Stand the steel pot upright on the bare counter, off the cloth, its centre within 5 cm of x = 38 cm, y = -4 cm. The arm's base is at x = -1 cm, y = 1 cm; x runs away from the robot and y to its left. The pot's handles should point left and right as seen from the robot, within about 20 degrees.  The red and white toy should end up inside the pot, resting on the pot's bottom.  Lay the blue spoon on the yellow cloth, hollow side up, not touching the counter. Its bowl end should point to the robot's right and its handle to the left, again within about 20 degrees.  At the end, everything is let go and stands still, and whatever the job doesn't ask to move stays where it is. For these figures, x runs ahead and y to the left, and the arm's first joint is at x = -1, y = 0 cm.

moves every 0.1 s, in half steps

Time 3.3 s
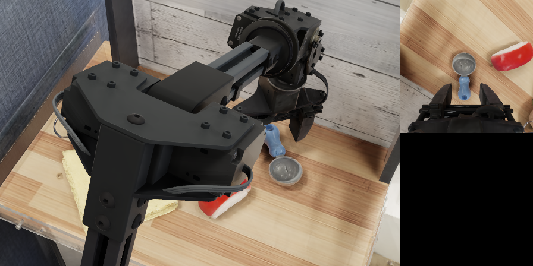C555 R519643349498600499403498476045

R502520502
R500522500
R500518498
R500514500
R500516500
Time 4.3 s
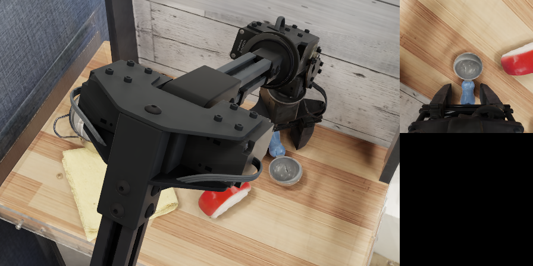C555 R520649350499600501403500476045

hold
R496502498
R498502498
hold
R498502498498500500472
R498502498498500500472
R500502498498500500484
R498502500500500500495
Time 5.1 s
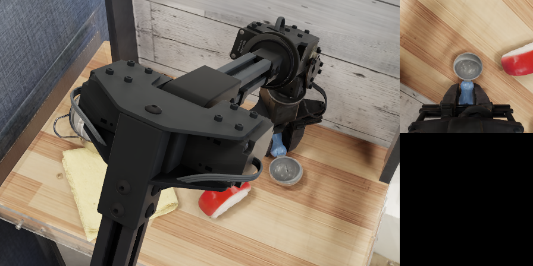C555 R520649350499600501403500476022

R498500500500500500495
R500498500500500500495
R498480500500500500505
R498462500
R500442500
R504426504
R503446506
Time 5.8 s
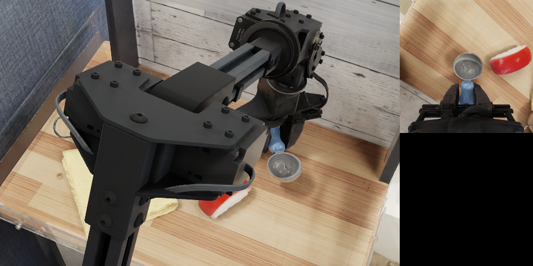C555 R519642348497600497403497476022

R505470508
R503484506
R503488506
R503486506
R503486506
R504488504
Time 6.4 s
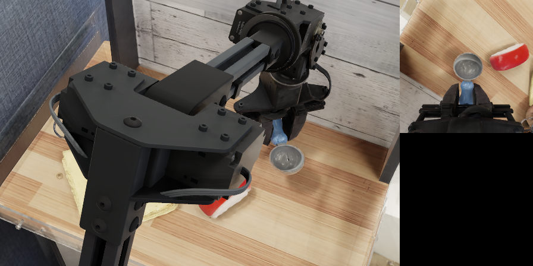C555 R519640349498600498403498476022

R502494504
hold
hold
hold
R486490495500492500500
R473478492500482500500
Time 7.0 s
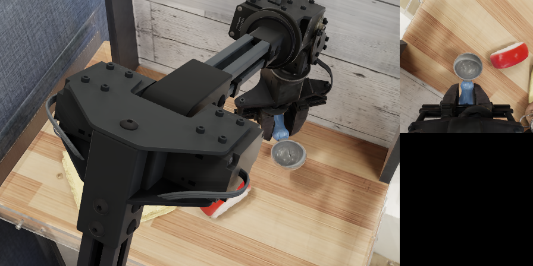C555 R519638349499600500403499474022

R451484486500472500500
R432494478498466500500
R420502477498462502500
R419502481500462500500
R445502487502476500500
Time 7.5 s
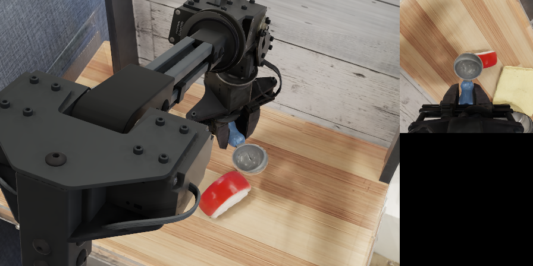C555 R505635344499600499414499450022

R445504487500474500500
R433504482500468500500
R447504485500476500500
R443502487502474500500
R433504480500466500500
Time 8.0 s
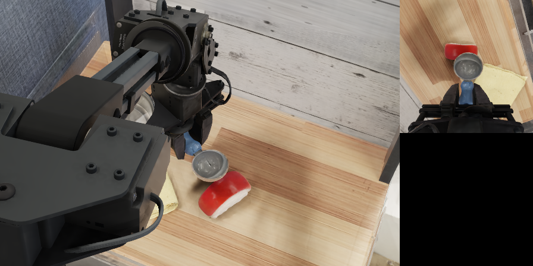C555 R492635341499600499426499433022

R445504483500474500500
R445506485502472500500
R436510478500466500500
R447508481500476500500
R455520486500476500500
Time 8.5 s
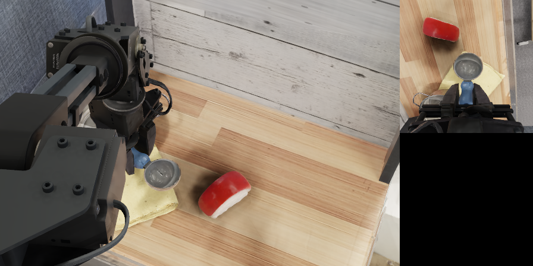C555 R480636337499600499441499419022

R459530486500474500500
R461530485498476500500
R473532490498484502500
R485534491498492502500
R489536489496496500500
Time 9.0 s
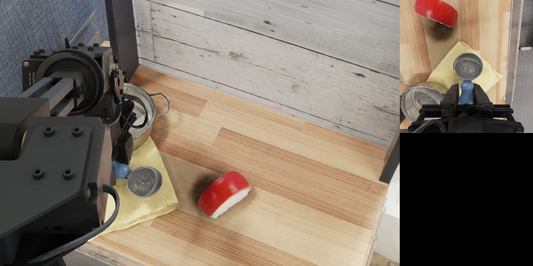C555 R474640336500600501453501412022

R489532489496494500500
R491528491
R493526491
R495526492
R495526492
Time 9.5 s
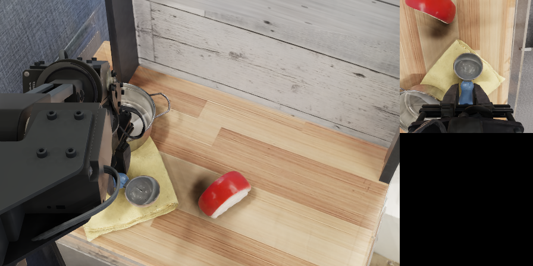C555 R474645336500600501454501411022

R495524492
R497518492
R497512492
R495510493
R495510492
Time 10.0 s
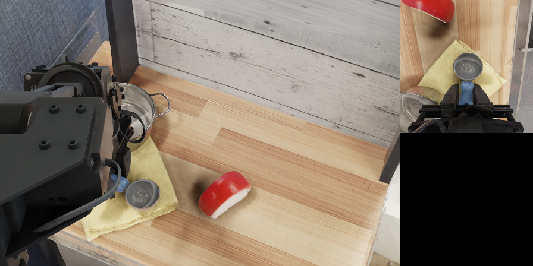C555 R474646336500600501455501411022

R497510494
R496508496
R498504498
R498502498
hold
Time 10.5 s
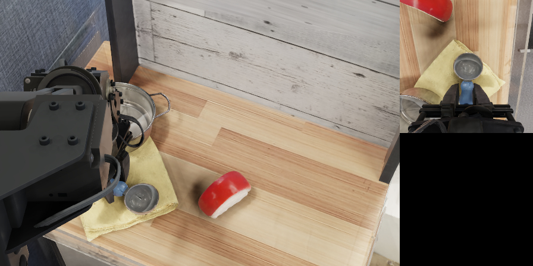C555 R473647335500600500455500410022

hold
hold
R498500500500500500514
R498502498500500500513
R500500498500500500508
hold
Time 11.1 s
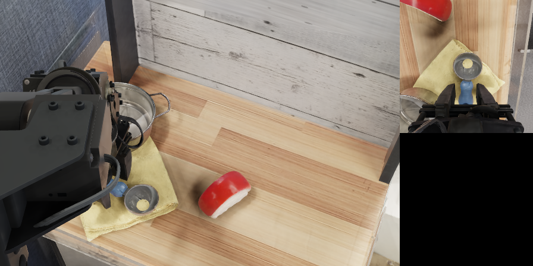C555 R473647335500600500456500410034

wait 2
R500480502
R500460500
R502452504500510500500
R505448510504520500500
R507462515504530500500
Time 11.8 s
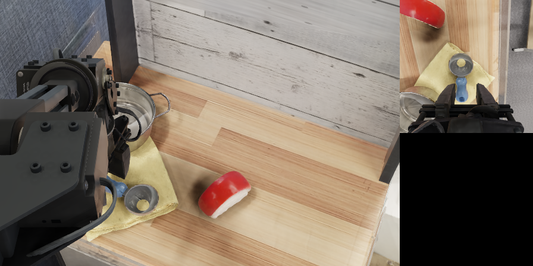C555 R473641333500600497450497414034

R510472521504538498500
R512480521502540500500
R512484521502540500500
R516488521502542498500
R518490520500540500500
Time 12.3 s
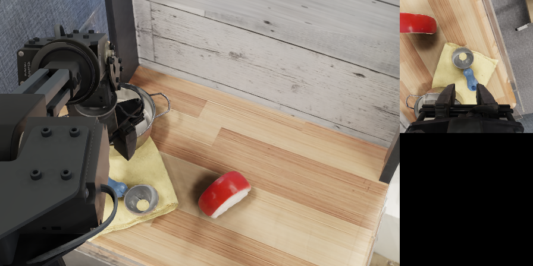C555 R474637338500600499424499435034

R516490520500540500500
R518492520500542500500
R518492520500542500500
R518490522500542500500
R518492520498542500500
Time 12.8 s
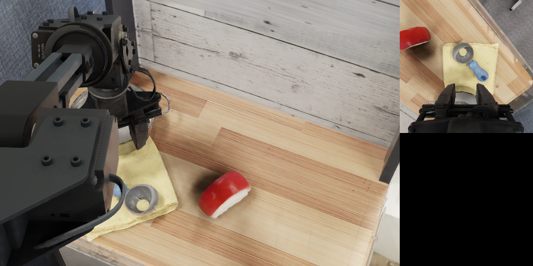C555 R477636342499600499406499466034

R518492520498540498500
R518492520500542498500
R518494520500540500500
R520496520500540500500
R520496520500542498500
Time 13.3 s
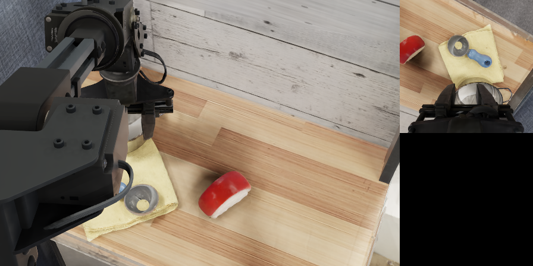C555 R479635346499600500400499501034

R520498520498542498500
R520500520500540500500
R515500513500524500500
R513502509500522498500
R513504511500530498500
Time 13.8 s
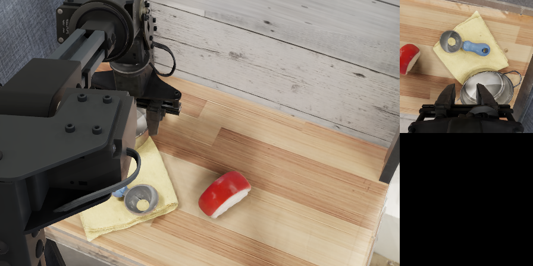C555 R481636349499600499404499527034

R513504511500526500500
R511508511500526500500
R511510509502530498500
R511510507502528498500
R510504505500516498500
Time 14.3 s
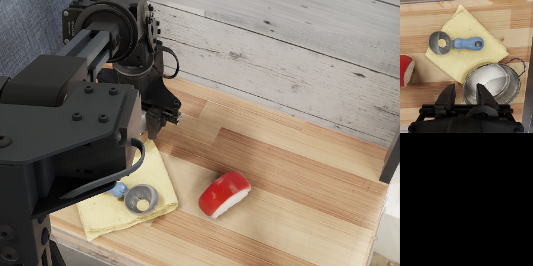C555 R482638350499600498411500546034

R508500503
R508498503
R510498505
R508498505
R508496505
R506498503
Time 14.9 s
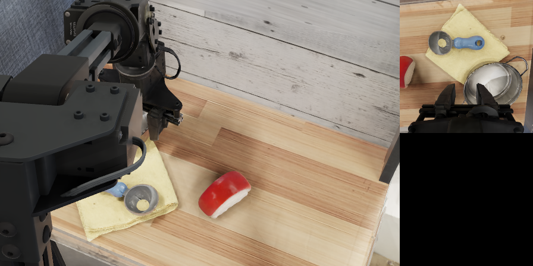C555 R482639350499600498412500548034

R504498502
hold
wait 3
R500512502502500500505
R500524500500500500505
R498528498
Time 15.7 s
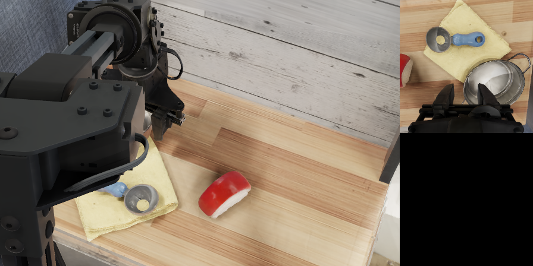C555 R483640351500600500413500549038

R498522496
R498520496
R498518496
R496518496
R497520494
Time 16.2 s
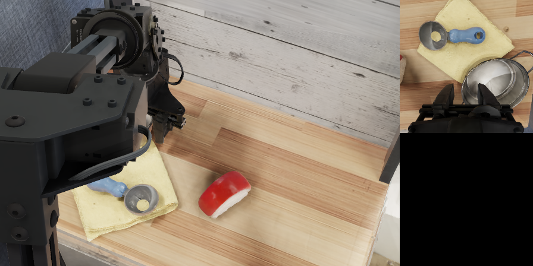C555 R483643352500600501413499549038

R497520492
R497514492
R497508492
R497506494
R497506494
R497506492
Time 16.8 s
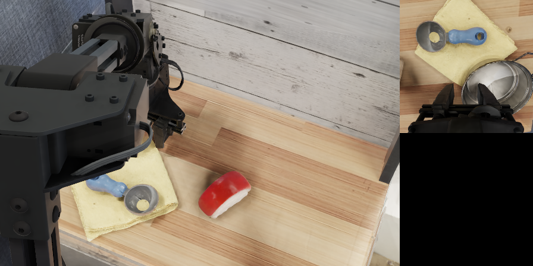C555 R483645352500600500413500549038

R496504496
hold
hold
hold
R500500500500500500462
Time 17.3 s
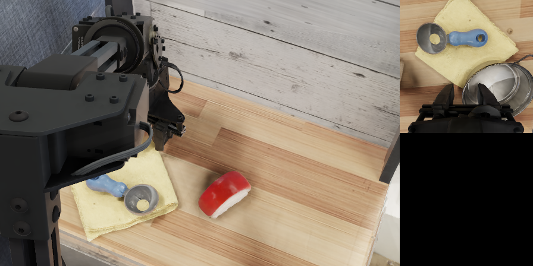C555 R483645351500600500413500549031

R500500500500500500462
R500500500500500500477
R500500500500500500495
R500502500500498500495
R500502500500498500495
R500482498
R500462498
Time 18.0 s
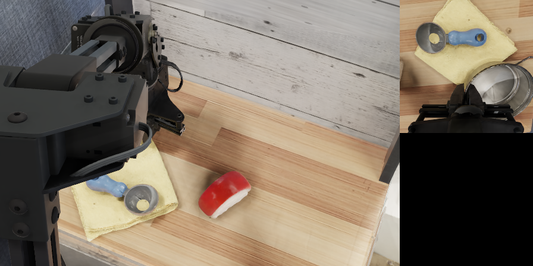C555 R483645351500600500413500549006

R500442500
R500426504
R501446506
R501468510506500501495
R501482508
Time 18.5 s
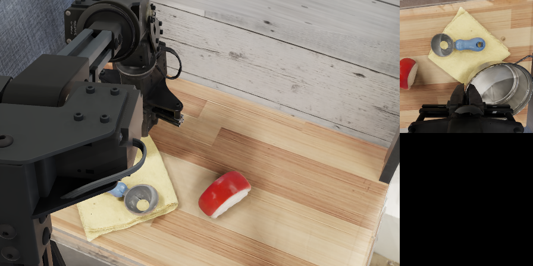C555 R483638349499600496413501549006

R499486506
R499486508
R501484508
R499488506
R500492504
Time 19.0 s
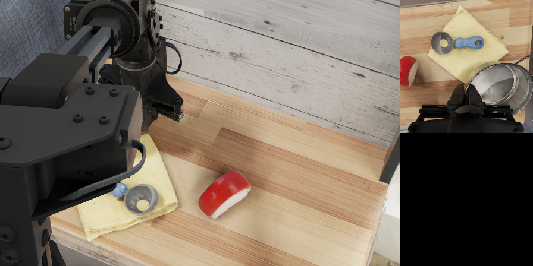C555 R483637350500600497413501549006

R500496502
hold
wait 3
R517494493500508500495
R533490487500518500495
R556490479502528500495
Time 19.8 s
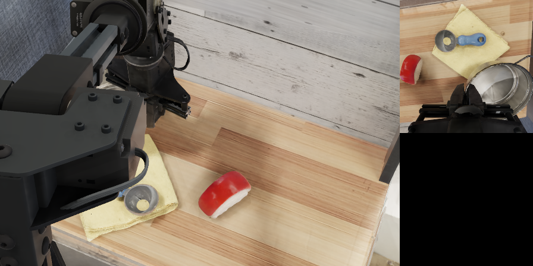C555 R486634350500600499416500554006

R571498468500534500495
R556500477500526500495
R557506471498526500495
R563506467498530500495
R559506471498528500495
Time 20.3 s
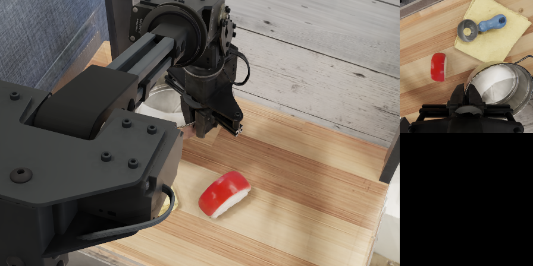C555 R501633345500600500430500572006

R563506469498530500495
R567506468498534502495
R561506471500530500495
R563508469500530500495
R567508466498532502495
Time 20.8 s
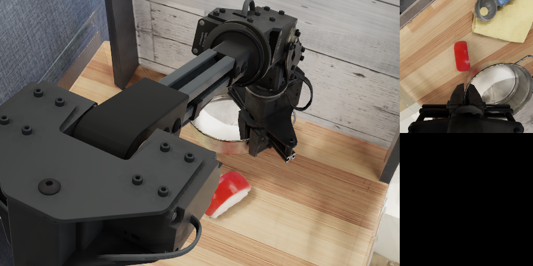C555 R513633339499600500447500585006

R557508471498528500495
R553526473498528500495
R548534480500526500495
R540536483500524502495
R527536486498516502495
